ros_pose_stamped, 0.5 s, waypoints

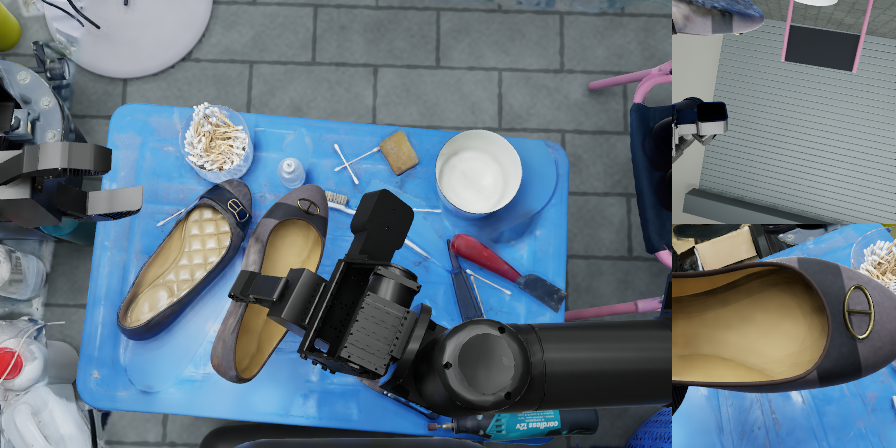R 247 73 184, 17 51 -85, -46 -72 -52, 59. L 374 182 279, 0 -100 8, 17 8 98, 94. Camera 171 -3 1089, 17 -1 -98, -7 -100 0
right_pose: {position: {x: 0.2470, y: 0.0726, z: 0.1844}, orientation: {x: -0.927, y: 0.254, z: -0.015, w: 0.277}}
right_gripper: {position: 0.0586}
left_pose: {position: {x: 0.3739, y: 0.1816, z: 0.2791}, orientation: {x: 0.676, y: 0.057, z: -0.062, w: 0.732}}
left_gripper: {position: 0.0944}

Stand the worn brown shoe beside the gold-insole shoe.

right_pose: {position: {x: 0.2184, y: 0.1039, z: 0.1247}, orientation: {x: -0.941, y: 0.321, z: -0.012, w: 0.104}}
right_gripper: {position: 0.0174}
left_pose: {position: {x: 0.3888, y: 0.2332, z: 0.2875}, orientation: {x: 0.718, y: 0.063, z: -0.059, w: 0.691}}
